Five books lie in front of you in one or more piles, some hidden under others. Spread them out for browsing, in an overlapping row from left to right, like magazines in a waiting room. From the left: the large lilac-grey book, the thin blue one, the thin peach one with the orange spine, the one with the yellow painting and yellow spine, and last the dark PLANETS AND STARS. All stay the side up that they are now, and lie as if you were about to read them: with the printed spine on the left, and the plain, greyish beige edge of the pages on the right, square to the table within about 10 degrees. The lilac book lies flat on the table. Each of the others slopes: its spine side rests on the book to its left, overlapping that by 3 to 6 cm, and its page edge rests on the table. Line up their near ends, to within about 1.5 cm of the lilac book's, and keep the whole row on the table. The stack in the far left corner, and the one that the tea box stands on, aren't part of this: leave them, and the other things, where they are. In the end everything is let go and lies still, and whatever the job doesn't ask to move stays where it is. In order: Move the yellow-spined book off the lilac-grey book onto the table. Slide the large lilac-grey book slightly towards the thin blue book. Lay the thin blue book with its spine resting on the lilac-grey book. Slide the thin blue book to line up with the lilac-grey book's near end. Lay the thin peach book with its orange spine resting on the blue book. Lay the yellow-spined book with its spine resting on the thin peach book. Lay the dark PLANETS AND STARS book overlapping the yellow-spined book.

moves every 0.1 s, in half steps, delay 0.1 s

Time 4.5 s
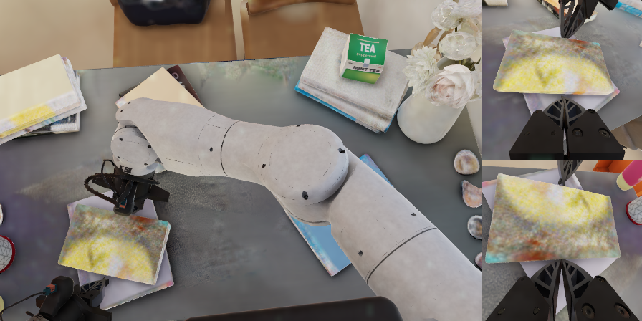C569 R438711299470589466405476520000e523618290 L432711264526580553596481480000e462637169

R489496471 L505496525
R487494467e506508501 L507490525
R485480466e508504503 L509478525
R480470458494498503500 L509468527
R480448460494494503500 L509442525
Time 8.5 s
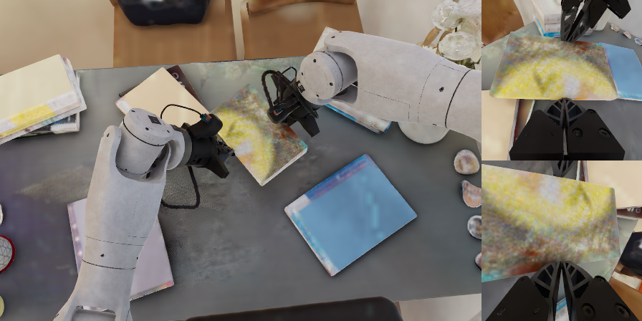C569 R526702354472595511447475581000e592605297 L500704335559577523557481420000e445661239

R502568500495506506500 L558540542505514494500
R480562484495500506500 L538536522503508494500
R468548479495494506500 L529522511501504492500
R468528483495492508500 L521506510503502492500
R472518483495492508500 L517496508503502492500
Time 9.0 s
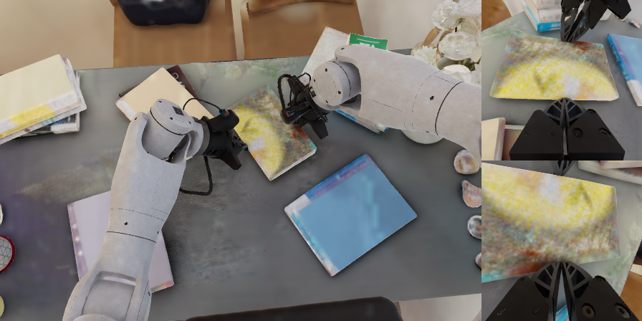C569 R531715357473596512451476584000e590611297 L504717339560578520553481417000e450659248

R485508492495494506500 L508494505505502494500
R498504500495496506500 L496496502503502494500
R508498505497496506500 L486494495
R519496512 L477496490
R517496512 L481500492
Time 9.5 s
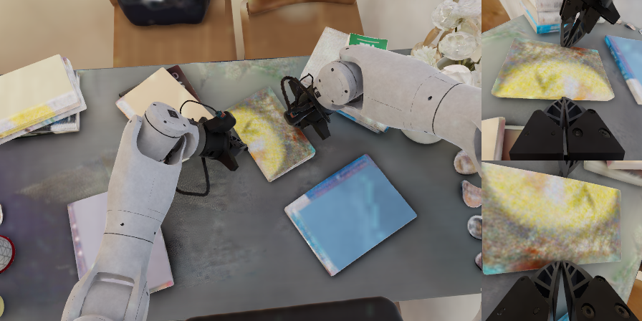C569 R533716357469595509449476583000e590612297 L502716338563575521551481416000e450659247

R507498507 L492502497
R500496504
R498496504
R498496504
R498496504
R500498504
R500498502
hold
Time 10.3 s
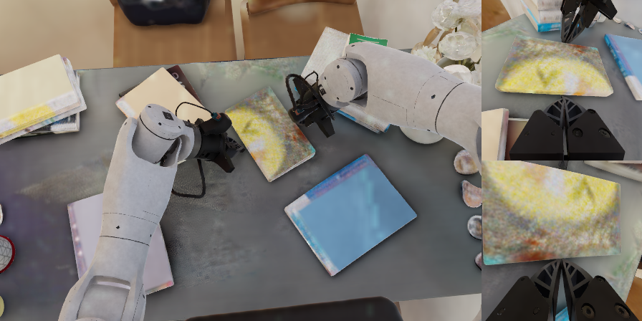C569 R534716358470595509449476583000e590611296 L501716338563575521551481416000e448659246

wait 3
R500488500 L500488500
R500476502 L500476500
R485458490498502500500 L481458488504500504500
R470446477496502502500 L462446474503502508500
R441456452493502505500 L429462450505504515500
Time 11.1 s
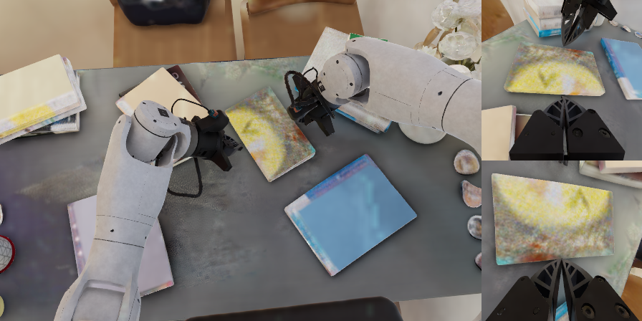C569 R531709355470595507450478584000e592609296 L498708335561576521551482416000e443659242

R426472436491504507500 L404478436508506519500
R414486423487502509500 L391494424506506521500
R415492425487504507500 L391498422506506521500e410474420
R412498418487504507500 L391500422506506521500e410464416
R412500414487502507500 L388502420506506523500
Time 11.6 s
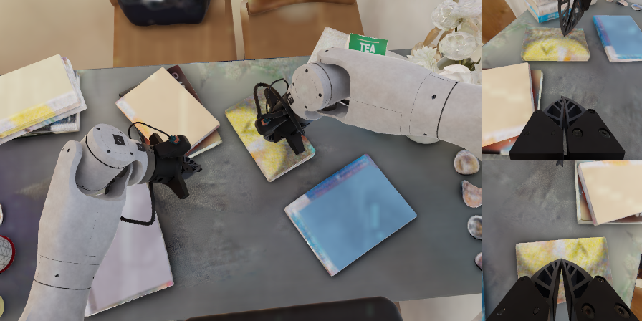C569 R510704338464593500457484589000e590609297 L472704318549584523548496412000e425655225

R412498416487502509500 L390502420506506521500
R412498416487504509500 L394500419506506521500
R414498417485504507500 L392500418506504521500e443432408
R412498416485502507500 L394502417504506521500e451426408
R412498418487504509500 L392504414502506522500
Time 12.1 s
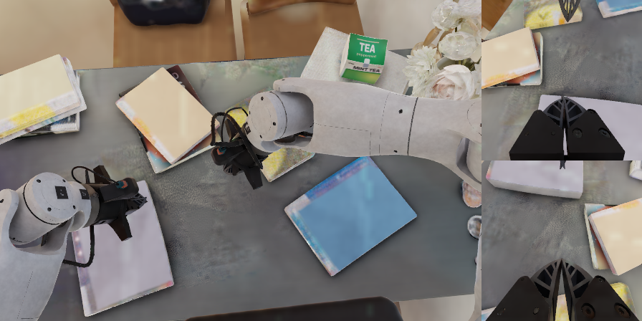C569 R488703318458590491462492592000e583615298 L444702300535590528542512410000e412642203

R414498417487504509500 L396500415504506521500
R416498417487504507500 L396500415504506519500
R414496419487504507500 L396502415504504519500
R425496426487502507500 L411502426502502516500
R436498437489502507500 L424502436501500514500
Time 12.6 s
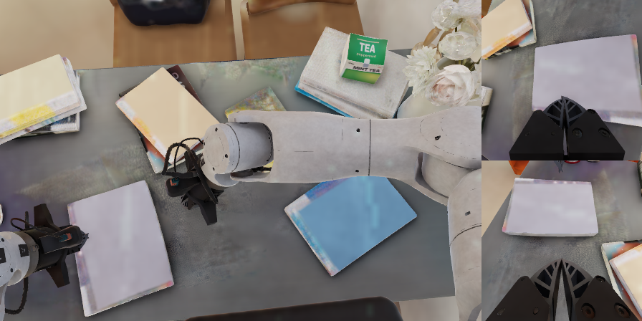C569 R467702298452586483466499594000e573623298 L417701281521593531534523409000e411628184

R458500459494502503500 L450502457501500510500
R475502473e480504500 L469504471499500506500
R489502489 L485502486
L494500495
R500500504 L498500498
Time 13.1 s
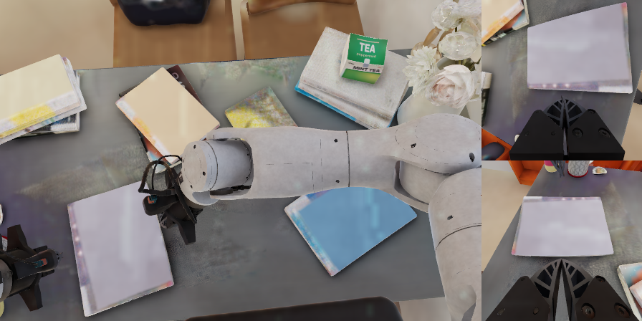C569 R461702292451585481467502594000e567626297 L410701275516593532532526409000e414624178

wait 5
R498514498 L500516498
R495528493498502502500 L498530496
R491558487 L499556494
R492580485 L500576496
R497570486 L504564496
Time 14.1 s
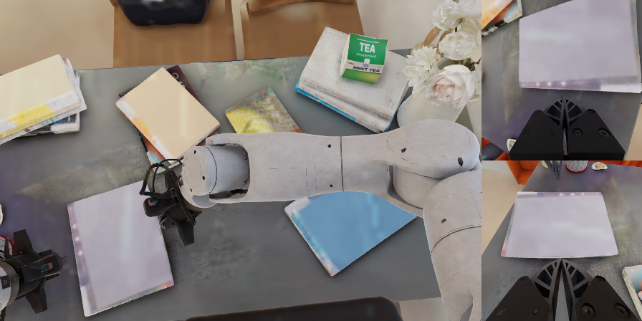C569 R459711292450584481468501595000e565629296 L409712274516593532531526409000e414626178

R499550490 L504542500
R489524489 L511520507
R483508486 L519506508
R476494477500502500500 L529496515502504500500
R475488471500506500500 L536494518502506500500
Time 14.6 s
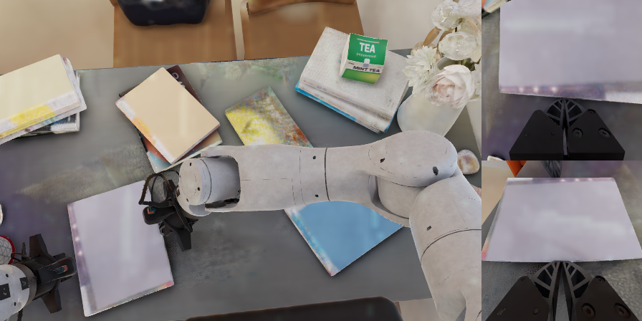C569 R457717291451585483469501595000e562633293 L413718274516594531531525408000e414628181

R490488463498514502500 L530496519502516498500
R498488458495520506500 L534494526502528496500
R501488450493522507500 L533494528503530494500
R501486450493522507500 L535494528503530494500
R508494461493512507500e528512485 L514494520501520494500
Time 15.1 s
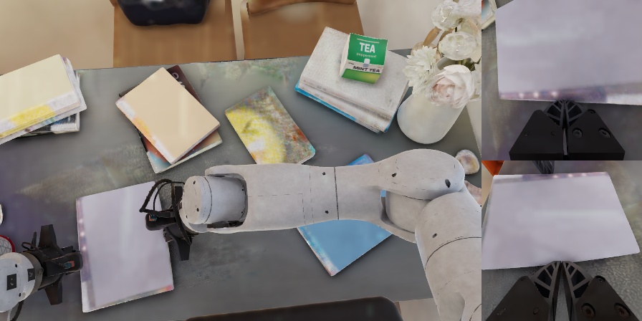C569 R461717288451587495490500599000e567638289 L415718278519594528513526404000e410628185

R515502475493502507500e526494501 L493496513501510494500
R519496492 L483494506502504496500
R524492499 L476490503
R514494499 L484494500
R504498498 L494498499
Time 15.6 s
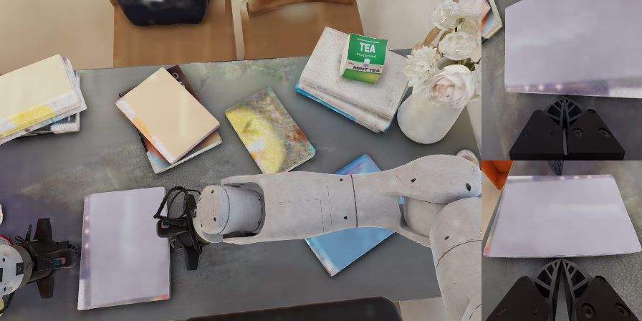C569 R465716285448585493491502600000e573639288 L412716280523593528509526404000e407627187

hold
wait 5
R500488500 L502488500
R500474500 L502476500
R520458502500506502500 L527460509500506498500
R540448502498512502500 L550448517502512498500
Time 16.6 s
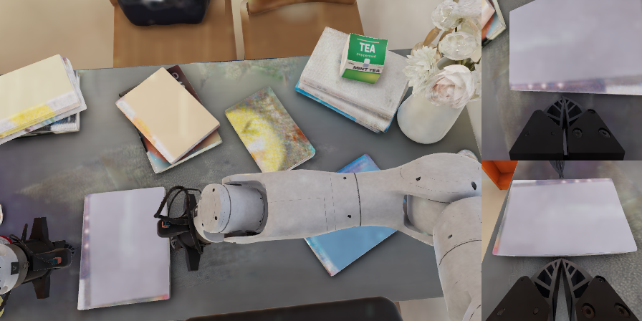C569 R466711284447585494492502600000e577637287 L414712280525593526508525404000e406627189

R569464497494520499500e576480486 L587460533504522496500
R590484489492526501500e591478473 L612480540503528494500
R605496493492526499500 L624488545505530494500
R606502491492528497500 L624490549507530495500
R604504491492528499500 L628492549507532495500
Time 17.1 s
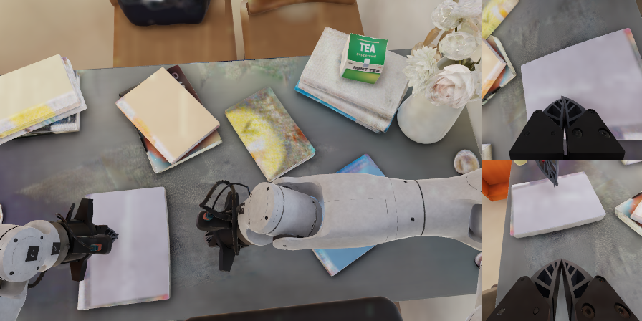C569 R489706284447585501514507599000e598631280 L442707288535591521487527405000e404631199

R602502488490528499500e588456449 L625490553507532495500
R606502491490528497500e580446448 L627488555507530493500
R605502493492526499500 L627488557507528493500
R607504495492528499500 L629488558507528493500
R608506485490528497500 L631488558509530493500
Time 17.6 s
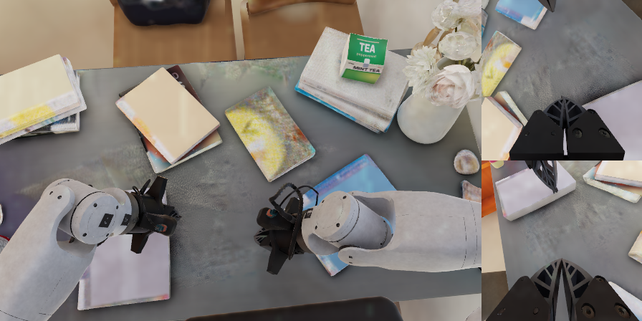C569 R515705284447585509538515591000e618619265 L474707298544589512463530412000e410644219

R608504487490528497500 L631488556507530493500
R608504487490528497500 L631488552505530492500
R608506487490528497500 L631488554507530491500e559518607
R606506485488528497500 L631488552507530491500e559506607
R608504487490528497500 L625490551507530495500
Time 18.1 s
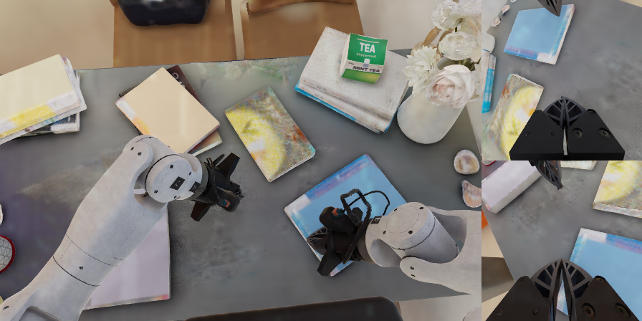C569 R541705282451586515560521577000e629602248 L506707309552586502443536427000e427653243

R608504489490528497500 L630488550507530495500
R612508490490528497500 L630488548505530494500
R611506491490528497500 L628490547505528492500e593470596
R598506488490524497500 L612490544505524494500e582462583
R583506491494520497500 L593490538504522496500
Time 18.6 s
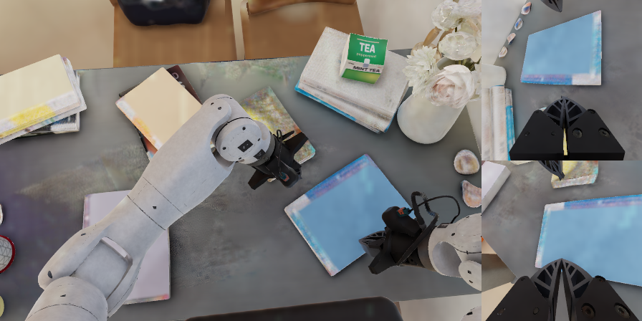C569 R566705281455587520576526559000e631587236 L537706319555583491428542444000e447650264

R557506490494514497500 L568488527504514496500
R539506490494510497500 L543492516502508498500
R517504492 L519496508
R509504493 L508496505
R503504494 L504496502
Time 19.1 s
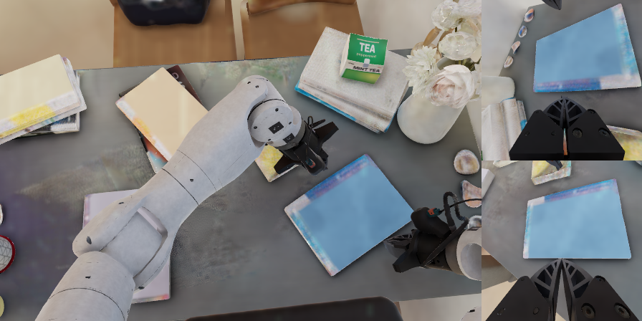C569 R574705281457588522581526553000e631583233 L547705323556582488425544450000e457645272

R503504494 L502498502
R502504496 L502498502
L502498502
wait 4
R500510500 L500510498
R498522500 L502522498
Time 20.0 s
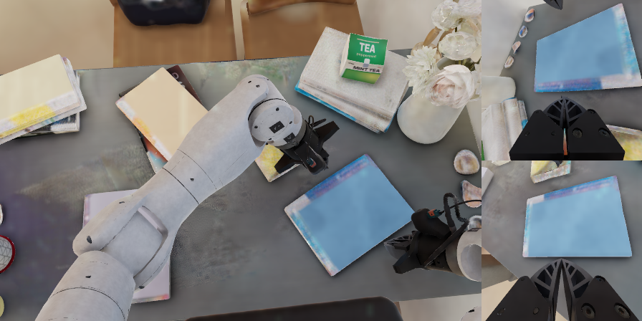C569 R575706280457588521581527552000e631585234 L547705323556582488425544451000e458646272

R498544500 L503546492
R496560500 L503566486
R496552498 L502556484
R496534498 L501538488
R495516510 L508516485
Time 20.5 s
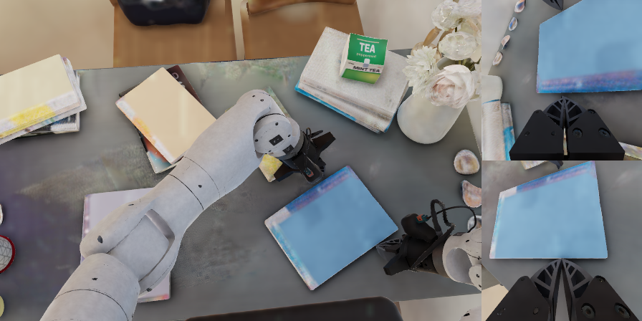C569 R574717280457588521581527552000e631592239 L548717322556582488425544451000e460647271

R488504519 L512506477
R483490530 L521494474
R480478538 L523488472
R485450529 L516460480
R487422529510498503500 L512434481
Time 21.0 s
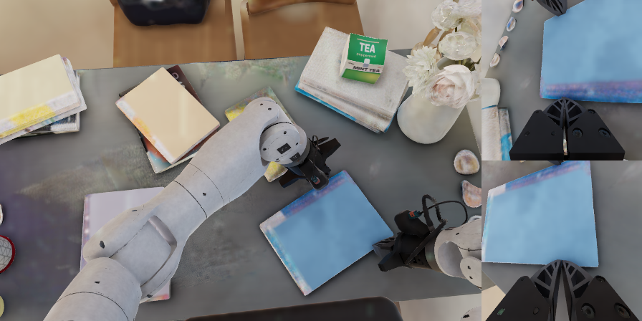C569 R572716280459590517582528551000e631592240 L550714319554584489424542450000e460648269

R487428533510500503500 L516436486
R487444533510500503500 L515452488
R485462531510498505500 L514474485
R485476531510498505500 L514488485
R487484531510498503500 L514494485
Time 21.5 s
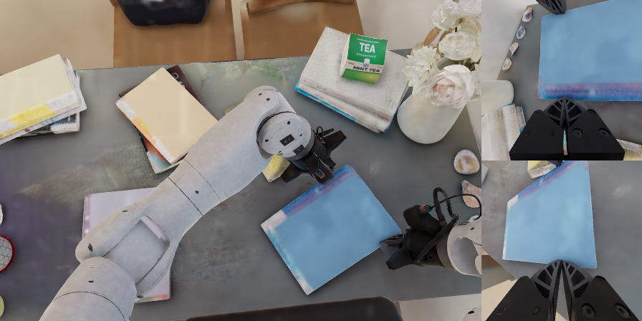C569 R573707281459590517581527551000e631586235 L550706319554583490425543450000e458648270

R487484531510500503500 L514494485
R487484531510500503500 L514494483
R487484529510500503500 L514494483
R487484529510498503500 L514494483
R485484529510498505500 L514494483
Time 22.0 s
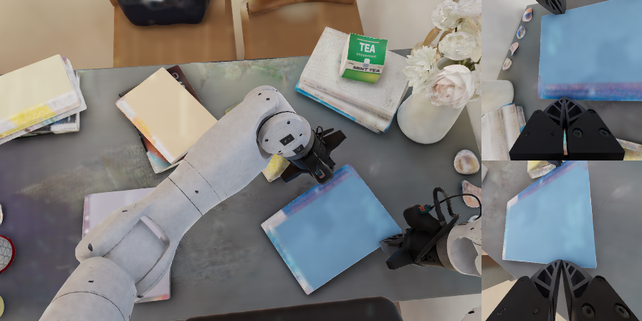C569 R573707281460590517582527551000e631586235 L550705319554583490425543450000e458647270

R485484529510500505500 L514494483
R487486531510500503500 L514494483
R487486529508500503500 L514494483
R485484529508498505500 L514494483
R485484529510498505500 L514494483
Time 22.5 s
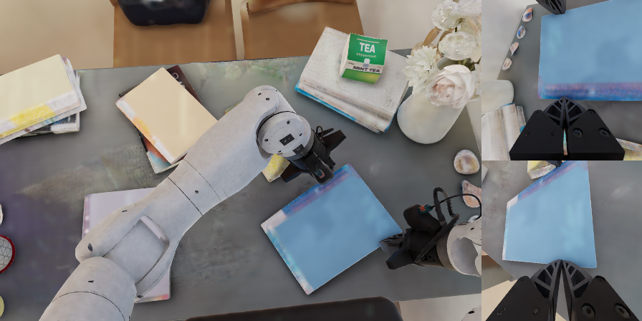C569 R572707281459590517581527551000e631586235 L550705319554583490425543450000e457648269

R487486529510500503500 L514494483
R479484532510496503500 L502492478498500496500
R467482531510492505500 L491490471498496496500
R443480528510482505500 L458492461496488498500
R423476526510472505500 L431490453496480498500
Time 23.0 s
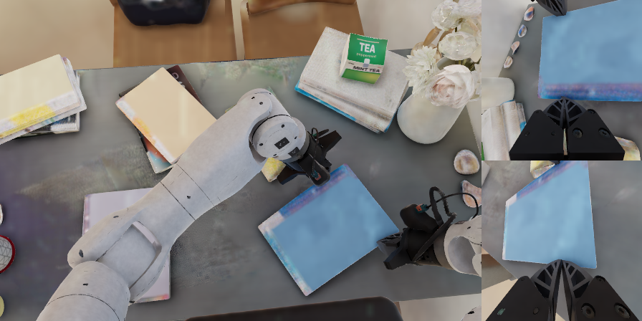C569 R569707281459590515579527556000e631588237 L544704317555583494428544446000e450649265

R407474528511466507500 L409490446498474498500
R399474528511464509500 L398490439498474498500e386510420
R393476525509464509500 L394492435498474500500e386498414
R389478527511464509500 L392492434498472500500
R387480526511462511500 L396494433498472498500
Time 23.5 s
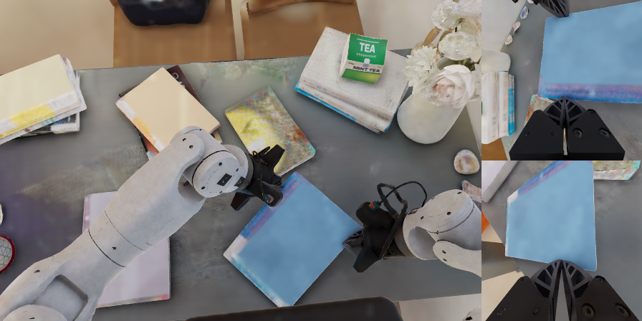C569 R549706281455589502557527577000e629599247 L515700309553584512446545428000e425650245

R385480524509462511500 L397498431496472500500
R384482528509462509500 L397500427494472499500
R381484526509462511500 L399498427494472497500
R377484525507462511500 L399500425494470499500
R375486525507460511500 L401502423494470499500
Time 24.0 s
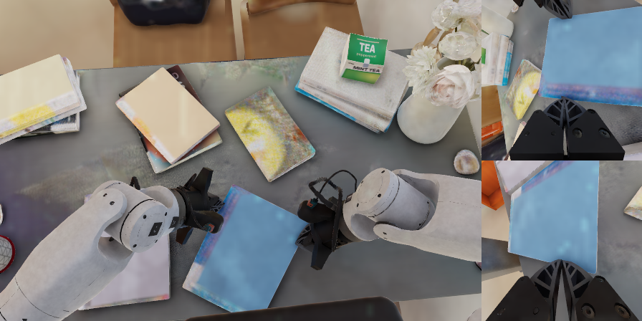C569 R525706282454588487527528592000e619615266 L484699299545584530471546416000e403636221

R369490523507460511500 L402506421494470499500
R367494518505460511500e397526604 L404510418492470499500e447370430
R370504515505460513500e387516601 L412520420492474499500e463376452
R376512515505462511500 L422532419490474499500
R410520515505474509500 L459542429488484497500
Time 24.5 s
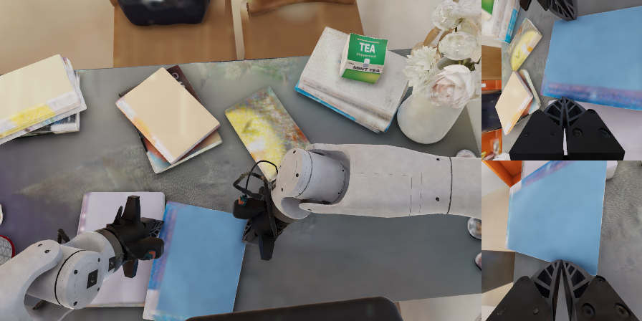C569 R498711284459587472494528596000e598624286 L455701289532584544498547412000e391611206

R440522512505486509500 L492550445488494495500
R467514511503494508500 L515530471495502491500
R476506503501496508500 L517514488499504492500
R490502499501498508500 L509504495499504494500
R502502502501498508500 L498502496
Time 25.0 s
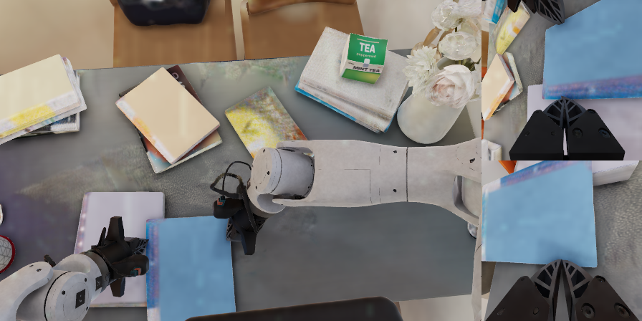C569 R494718286459586471488526596000e589626291 L450709283531585542501544410000e390607203

R512498503e512488501 L488496495
R522498502e514484501 L479494494
R517498510 L485500492
R505496509 L495504491
R499496508 L501502494
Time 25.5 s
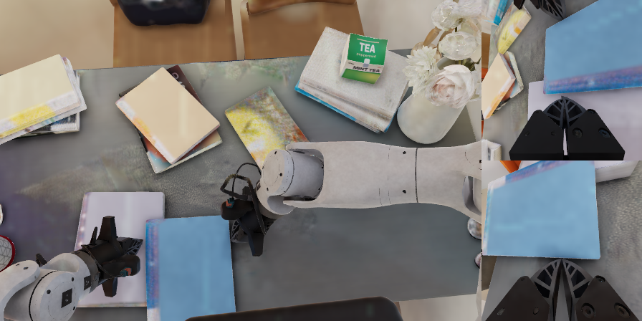C569 R497718285457585470487527595000e591625290 L448708283533585541500543410000e390605203

R499496508
R499496508
R499496508
R499496506
R500498504
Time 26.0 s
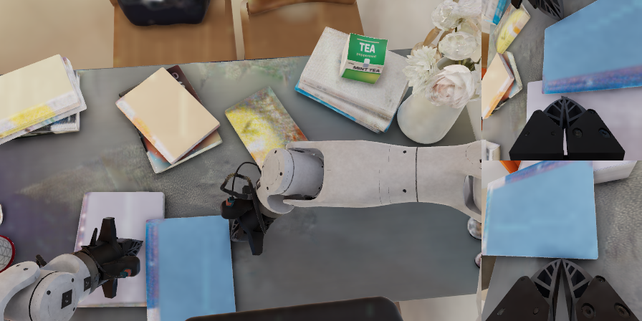C569 R497718286457585471487526596000e591624290 L448708282533585541500543410000e390604203

hold
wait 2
L500498500494498499529
L500498500486498497529
L497496506482498496519
L493498507482496498500
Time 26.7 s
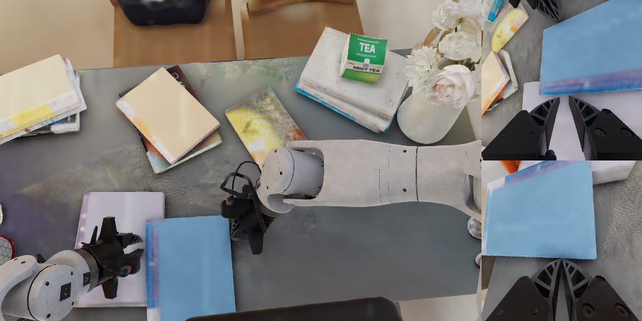C569 R497718286457585471487526596000e591624290 L448709281535588532503533406029e389604205

L493498509484496498472
L493498509486498499472
L491498511494500499486
L493496511
L496500504
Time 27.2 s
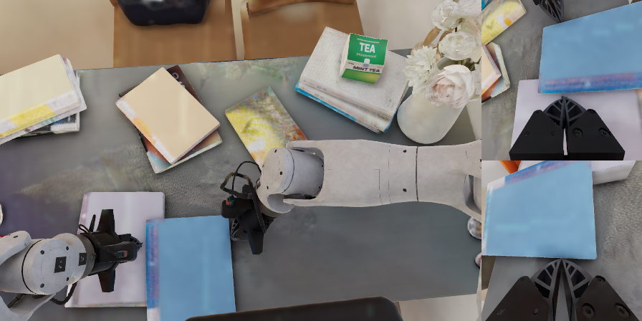C569 R497718286457585471487526596000e591624290 L447708282536590524505524403000e388604210

hold
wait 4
L500500500500500500540
L500500500500500500540
L500500500500500500538
L500500500500500500518
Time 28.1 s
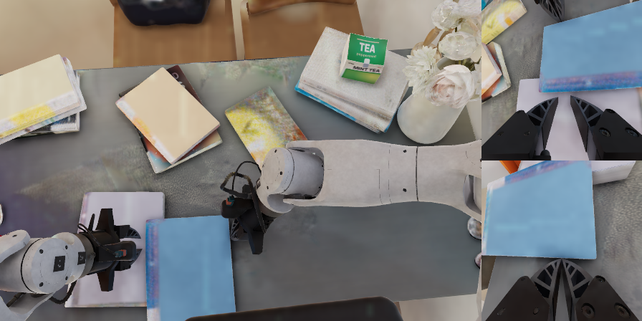C569 R497718286457585471487526596000e591624290 L447708282536590524505524403044e388604210

L500500500500500500506
hold
hold
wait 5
L502502500500500500460
R498500500500500498500 L502504500500500500460
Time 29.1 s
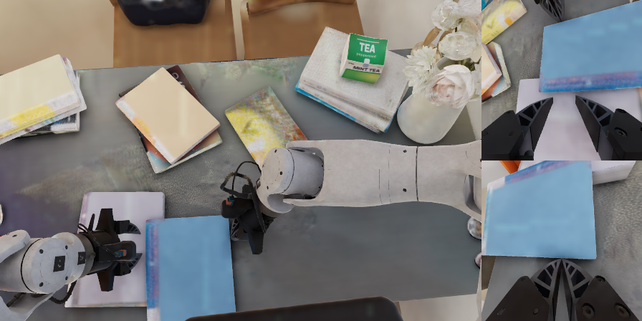C569 R497718286457585471487526596000e591624290 L447709282536590524505524403035e388604210

R498502498 L502506500500500500466
R496502500500500496500 L502508498500500500485
R498504500 L502508500
R496502500500500496500 L504508500
R488498499 L514506501
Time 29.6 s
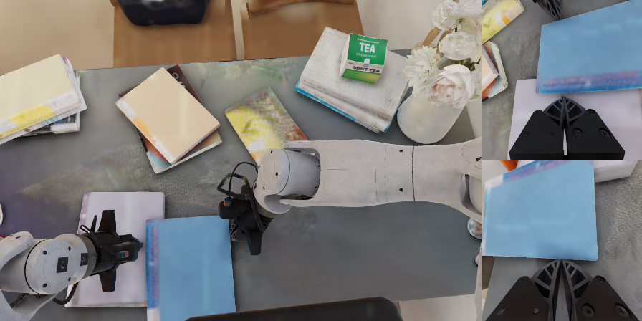C569 R497718286459587471487526596000e589625291 L448710282536590524505524403000e389607210

R476494498 L524502502
R471492509 L525496515
R470490519500502502500 L521494526
R470490535 L514492544
R469488545499502506500 L511492551502502498500
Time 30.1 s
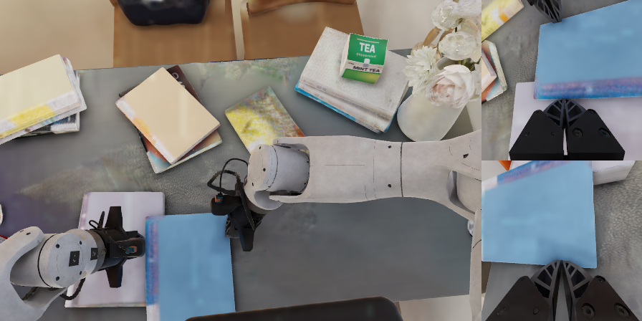C569 R493718290461588471489527596000e585625293 L449711286534591523505523403000e391614210

R469488551501502508500 L510490557
R469488549501502508500 L512490560502504496500
R484494539499500506500 L503490549502504496500
R499502532 L492490539502504496500
R510500517 L486490519
